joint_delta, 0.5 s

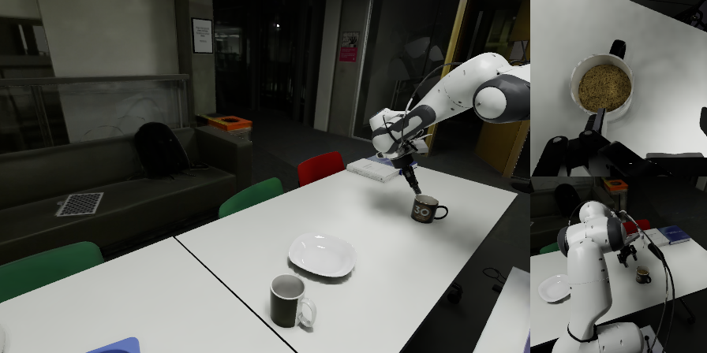R joints -8 39 -20 -89 -16 105 -47, 506 -347 149, -51 -27 -82, -48 88 0, 86. Camera 148 823 629, 67 -64 -39, -68 -73 3

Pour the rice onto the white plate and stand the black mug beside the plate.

R494543496566494471481500
